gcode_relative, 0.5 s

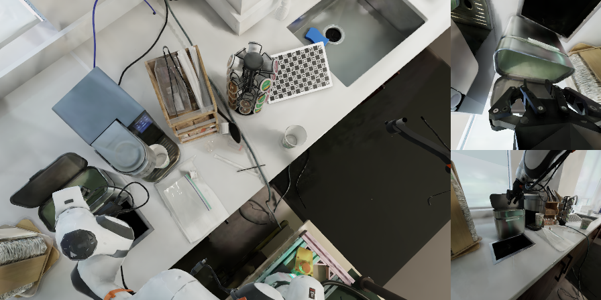R 732 295 269, 57 17 -80, -31 95 -1, 52. Camera 395 -52 1188, 14 -13 -98, -66 -75 1

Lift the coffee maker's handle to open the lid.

G91 G1 X-47.9 Y-47.8 Z12.6 A0.9 B-3.7 C-2.2 S35.5
